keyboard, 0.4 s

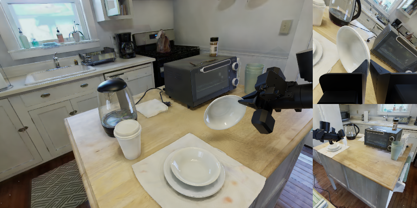R 246 237 437, -57 39 73, 51 -52 68, 2. Camera 409, -4 46 89, 100 9 0

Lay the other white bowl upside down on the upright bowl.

> a59 r7 s71 i30 q21 l21 x2
